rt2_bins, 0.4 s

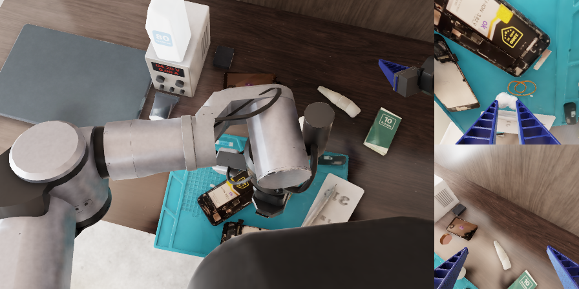R 435 -314 243, 77 24 -60, 26 -96 -5, 103. L 268 -101 46, -7 -11 -99, 88 -48 -1, 24. Camera 131 32 777, 33 -4 -94, -11 -99 0

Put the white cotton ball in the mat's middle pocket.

0 128 128 128 128 128 128 0 141 205 136 127 128 150 200
